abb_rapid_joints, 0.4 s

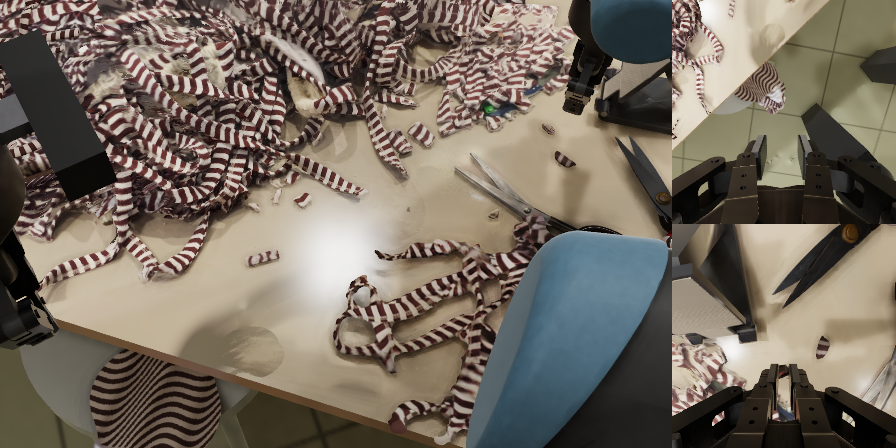R joints -177 -36 51 -106 -90 99, 815 -73 65, 0 0 -100, -99 11 0, 9. L joints -203 -118 117 -90 -90 18, 324 254 301, 1 -1 -100, -67 -74 0, 28. Camera 163 -2 768, 50 16 -85, 31 -95 0
T_ROB_R: MoveAbsJ [-176.8,-35.8,51.2,-105.6,-89.9,99.3], vmax, fine, tool0;
T_ROB_R: g_MoveTo 9.4;
T_ROB_L: MoveAbsJ [-203.4,-118.0,117.4,-89.9,-90.1,18.2], vmax, fine, tool0;
T_ROB_L: g_MoveTo 27.8;

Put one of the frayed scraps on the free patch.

T_ROB_R: MoveAbsJ [-176.8,-35.3,52.0,-106.9,-89.9,99.2], vmax, fine, tool0;
T_ROB_R: g_MoveTo 0.4;
T_ROB_L: g_MoveTo 27.9;
